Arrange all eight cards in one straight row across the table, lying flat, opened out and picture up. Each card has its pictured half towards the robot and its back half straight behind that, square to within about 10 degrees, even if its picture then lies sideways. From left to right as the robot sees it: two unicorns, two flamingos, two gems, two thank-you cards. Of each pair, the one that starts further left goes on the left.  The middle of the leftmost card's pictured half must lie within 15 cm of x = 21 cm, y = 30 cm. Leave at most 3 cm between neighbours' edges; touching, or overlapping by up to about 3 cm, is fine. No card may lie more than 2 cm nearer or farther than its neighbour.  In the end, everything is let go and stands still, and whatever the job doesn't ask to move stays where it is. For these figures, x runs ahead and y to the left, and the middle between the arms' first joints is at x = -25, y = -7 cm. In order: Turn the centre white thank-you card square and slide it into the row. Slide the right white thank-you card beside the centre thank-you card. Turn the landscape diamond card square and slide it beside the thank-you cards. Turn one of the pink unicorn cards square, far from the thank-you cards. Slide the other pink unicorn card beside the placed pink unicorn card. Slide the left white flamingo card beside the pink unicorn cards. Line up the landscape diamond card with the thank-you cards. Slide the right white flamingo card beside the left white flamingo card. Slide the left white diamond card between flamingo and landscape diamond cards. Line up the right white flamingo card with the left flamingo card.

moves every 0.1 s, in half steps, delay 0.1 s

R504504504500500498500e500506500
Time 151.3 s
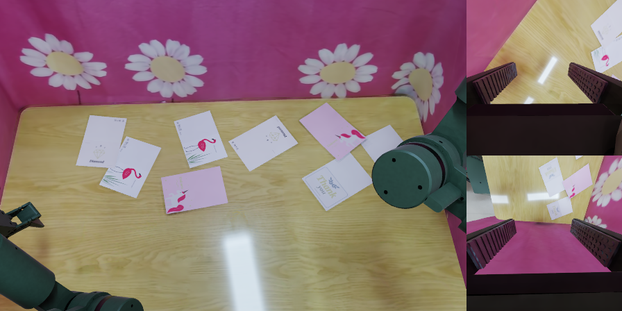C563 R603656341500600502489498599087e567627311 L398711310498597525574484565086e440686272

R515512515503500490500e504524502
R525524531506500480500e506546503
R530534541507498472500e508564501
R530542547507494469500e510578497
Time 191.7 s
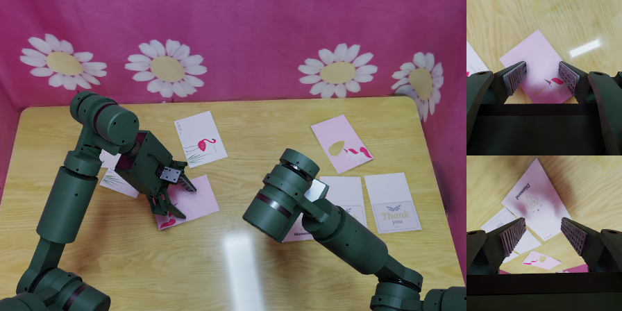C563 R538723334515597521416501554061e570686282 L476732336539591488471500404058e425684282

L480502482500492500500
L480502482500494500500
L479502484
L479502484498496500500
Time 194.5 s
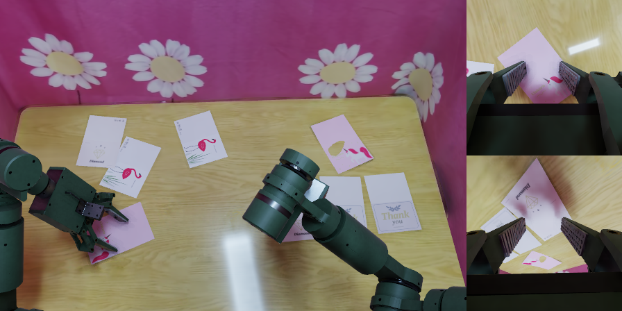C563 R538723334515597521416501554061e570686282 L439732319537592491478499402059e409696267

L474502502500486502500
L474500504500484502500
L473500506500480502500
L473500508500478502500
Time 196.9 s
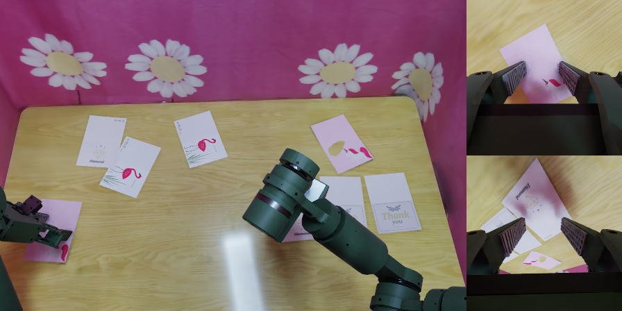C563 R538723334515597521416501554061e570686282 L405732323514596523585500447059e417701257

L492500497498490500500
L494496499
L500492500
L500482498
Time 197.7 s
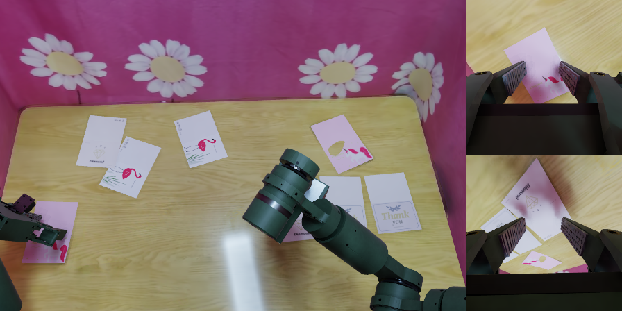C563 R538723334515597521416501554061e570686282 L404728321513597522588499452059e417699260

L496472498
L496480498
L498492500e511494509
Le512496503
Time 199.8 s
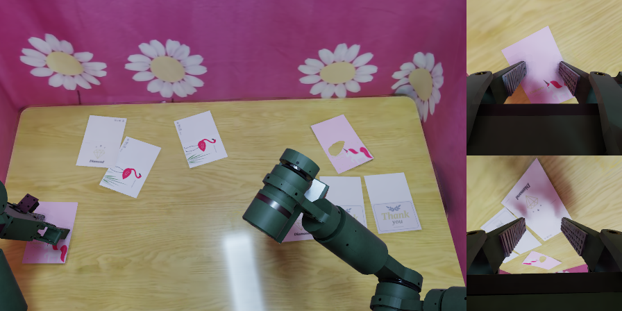C563 R538723334515597521416501554061e570686282 L403732323512597523589499455059e420700258

L504500500500492500500
L502500500500490500500
L502500498500488500500
L502498498500494500500
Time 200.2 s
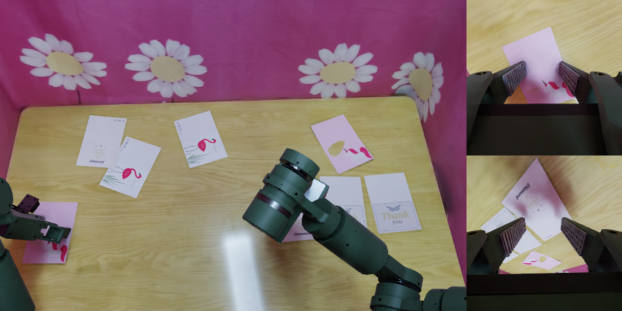C563 R538723334515597521416501554061e570686282 L404732323510597524593500462059e423700258

L502494498
L500484498
L498474498
L498480500
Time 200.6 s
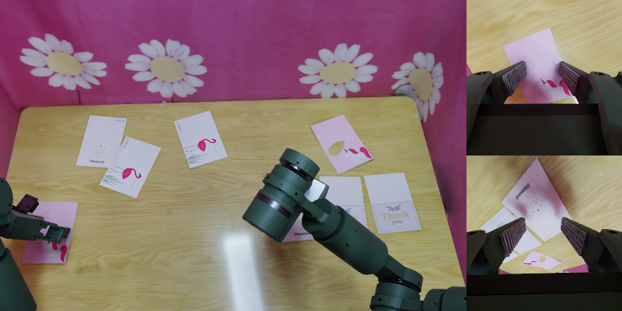C563 R538723334515597521416501554061e570686282 L404731322510597524593499464059e424699258

L498482498
L498476496
L496474496e508486523
L496480496e510488517
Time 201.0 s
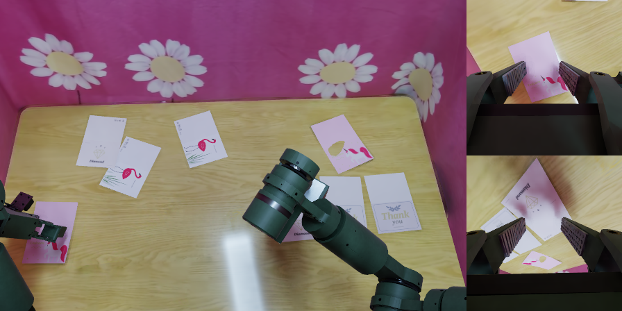C563 R538723334515597521416501554061e570686282 L404725321510597524593499464059e423697262

L500490500
hold
hold
hold
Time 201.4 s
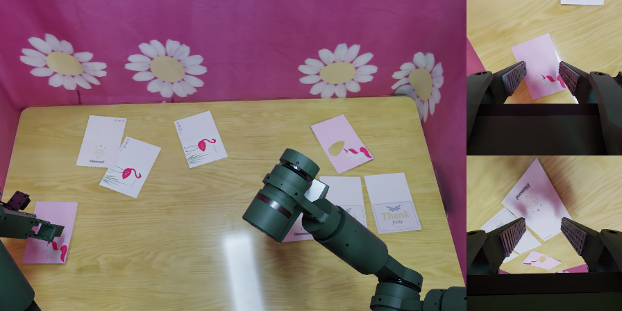C563 R538723334515597521416501554061e570686282 L403723321510597524593500464059e425696264

L500510502
L499520506
L499524506
L500524504
L500524504
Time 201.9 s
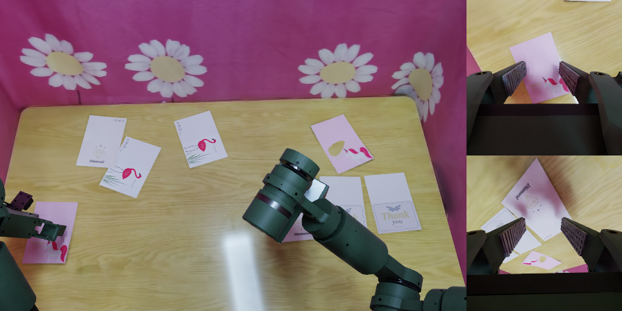C563 R538723334515597521416501554061e570686282 L403727323510597524593500464059e425697262

L500524504
L500514502
L500508500
L500508500
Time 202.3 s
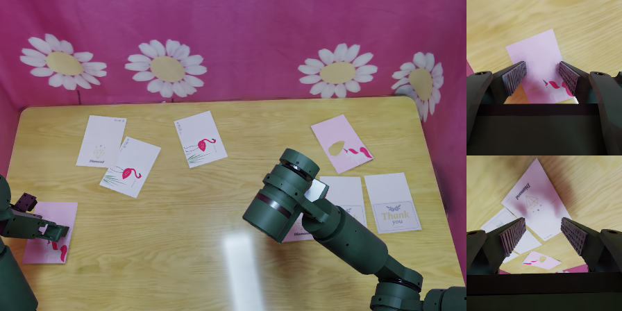C563 R538723334515597521416501554061e570686282 L403731323510597524593500464059e425699259

L500508498
L500506498
L502502500500494500500e518496500
L502500500500488500500e524496500
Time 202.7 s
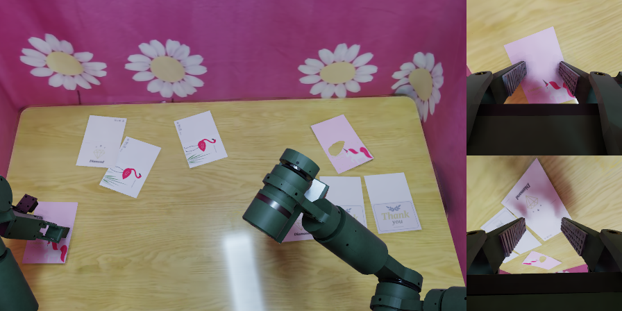C563 R538723334515597521416501554061e570686282 L403732323509597524594500465059e426699258

L504500500500490500500
L502502498500492500500
L502502498500490500500
L502500500500488500500
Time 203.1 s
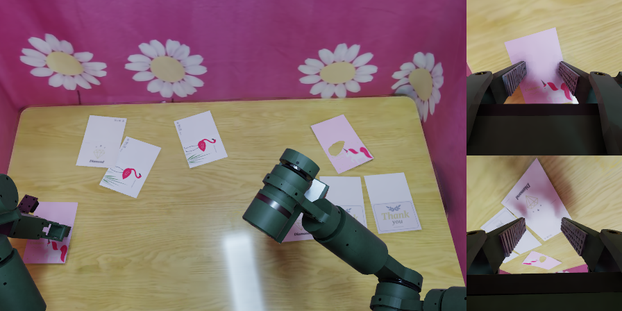C563 R538723334515597521416501554061e570686282 L403732323507597525596500472059e429698258

L502496500500494500500
L502494500
L500484498
L498474496
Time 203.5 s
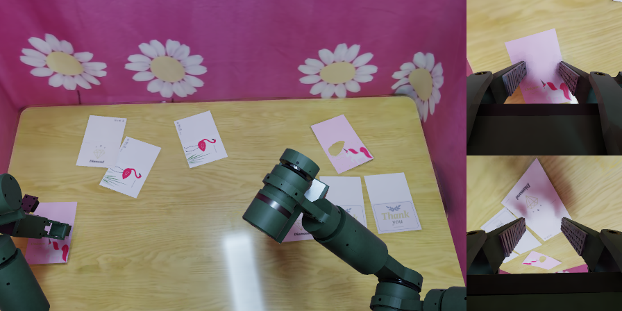C563 R538723334515597521416501554061e570686282 L404732323506597525597500476059e430698258

L498480500
L498482498
L499476494
L498472496
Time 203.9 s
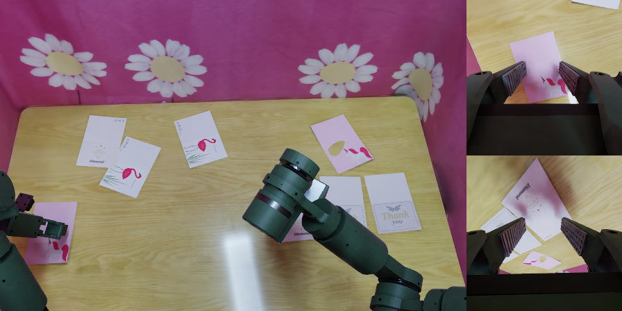C563 R538723334515597521416501554061e570686282 L404727322506597525597500476059e430697261

L498480498
L500492500
hold
hold
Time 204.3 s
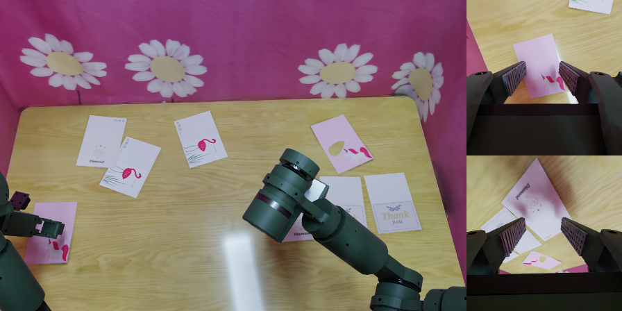C563 R538723334515597521416501554061e571686282 L403723321506597525597500476059e429696264

hold
Re502502498
R502502502500496500500e502502500
R506504505498492500500e504502502
R507504507496490498500e504500504
R507504511496488498500e503498506
R509504515494486499500e503498508
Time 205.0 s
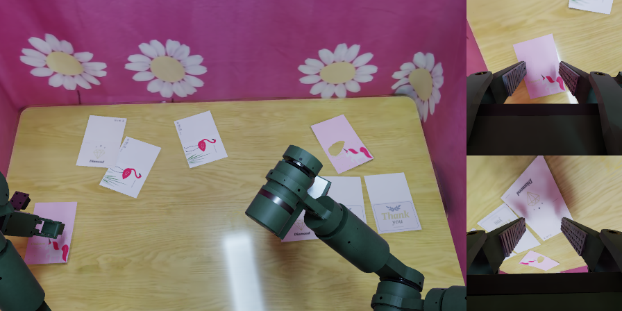C563 R539723335514597520413503549061e571686282 L403723321506597525597500476059e429695264

R512506517492484499500e505498509
R512506517494480497500e507498509
R514506519494478499500e507498511
R516506522492476499500e507496511
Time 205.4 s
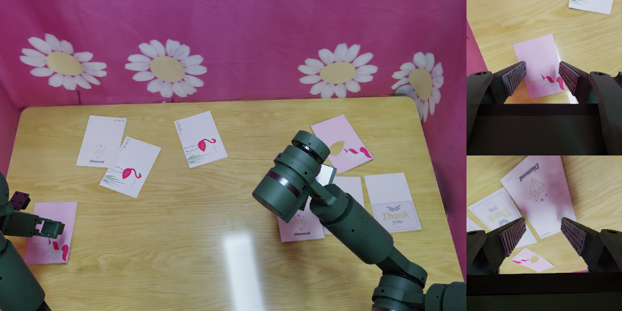C563 R542725339512598517407506535061e572686284 L403723321506597525597500476059e429695264

R516506522492474499500e507496513
R518508522492474501500e509496513
R520508524492472501500e509496515
R518506526492470501500e509494515
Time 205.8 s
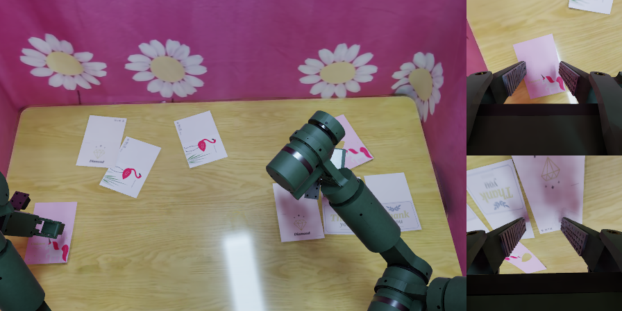C563 R545726344509599513401507514061e574685286 L403723321506597525597500476059e429695264

R519504528492468503500e509492515
R519504528493468505500e509494515
R519504528493468505500e511494513
R519504528495466506500e511492515
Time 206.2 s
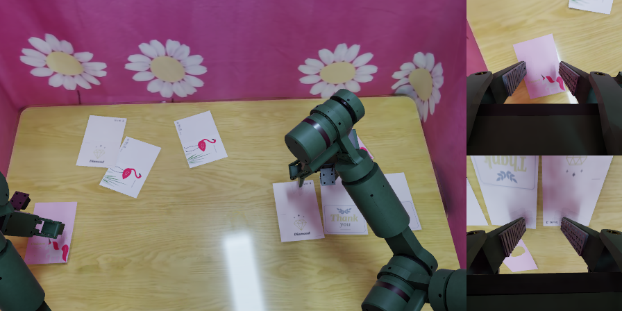C563 R549727350503600509401504488061e576684290 L403723321506597525597500476059e429695264

R519502528497466506500e511494513
R519502528497466508500e509492515
R519500530499466508500e509492515
R519498528499466508500e511492515
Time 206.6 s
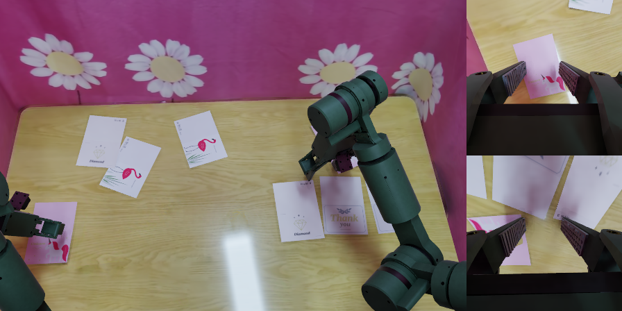C563 R553728356496600506408498461061e579683293 L403723321506597525597500476059e429695264

R517498528501466510500e511492515
R517498530503468510500e509492513
R517498528503468510500e507492513
R516496526505470511500e509492511
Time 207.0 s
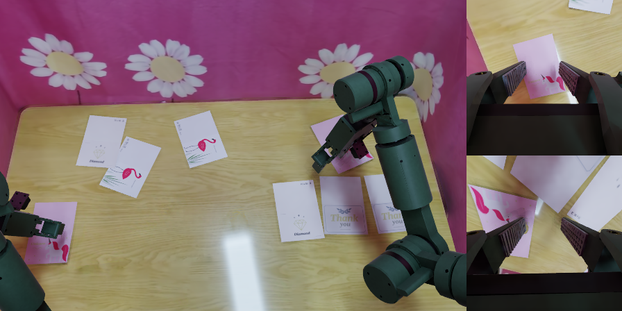C563 R557728362486599505422493438061e581681296 L403723321506597525597500476059e429695264

R514494525507470511500e509494511
R513494527507470509500e507492511
R514494525509472509500e507492511
R512492523509474511500e507494509
